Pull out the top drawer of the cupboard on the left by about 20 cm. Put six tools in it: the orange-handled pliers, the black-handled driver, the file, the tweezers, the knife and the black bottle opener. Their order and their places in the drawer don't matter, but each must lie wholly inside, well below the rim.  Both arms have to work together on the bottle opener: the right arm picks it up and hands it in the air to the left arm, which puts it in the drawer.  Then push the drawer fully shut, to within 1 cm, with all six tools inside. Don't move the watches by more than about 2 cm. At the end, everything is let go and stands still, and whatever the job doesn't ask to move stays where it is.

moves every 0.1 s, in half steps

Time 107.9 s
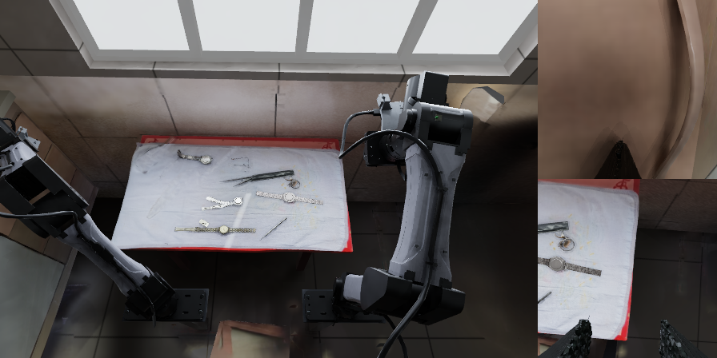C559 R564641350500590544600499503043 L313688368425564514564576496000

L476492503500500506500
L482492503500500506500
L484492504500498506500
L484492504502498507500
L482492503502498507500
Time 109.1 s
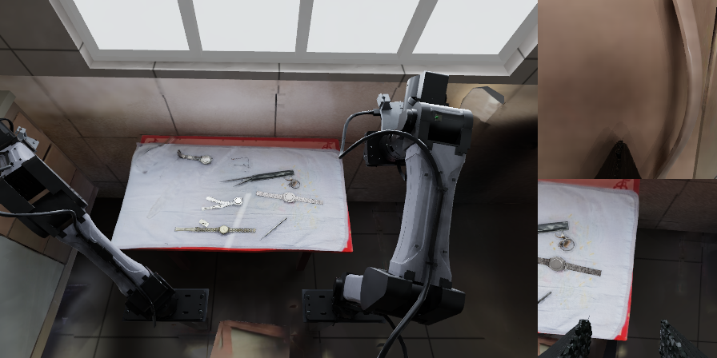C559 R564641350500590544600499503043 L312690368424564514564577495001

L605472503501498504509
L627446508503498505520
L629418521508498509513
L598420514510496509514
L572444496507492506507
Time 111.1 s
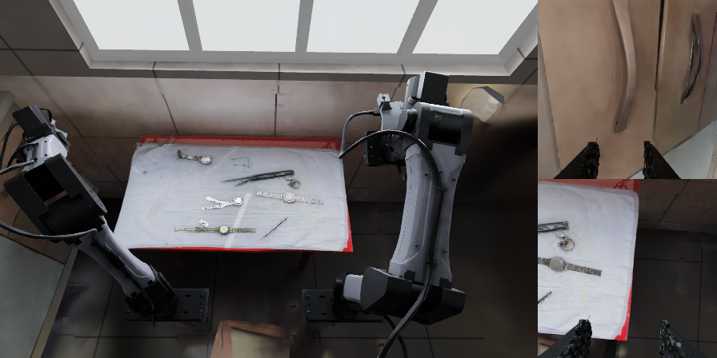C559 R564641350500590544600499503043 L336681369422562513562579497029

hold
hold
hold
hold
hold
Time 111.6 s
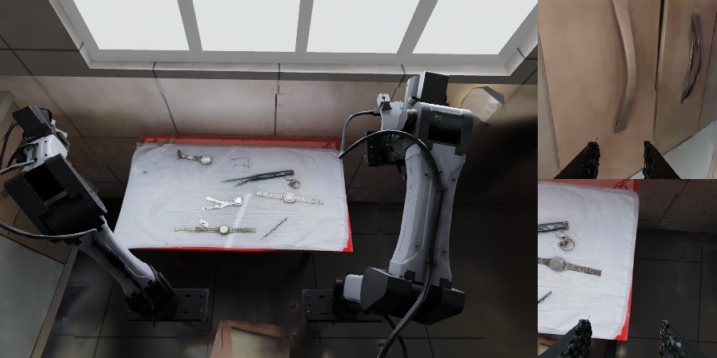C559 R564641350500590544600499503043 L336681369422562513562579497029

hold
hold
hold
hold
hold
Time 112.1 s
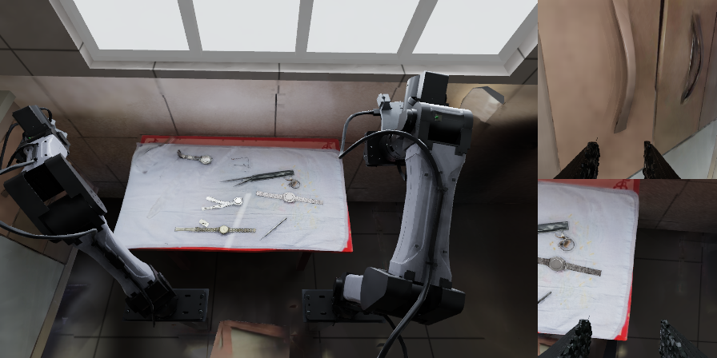C559 R564641350500590544600499503043 L336681369422562513562579497029

done
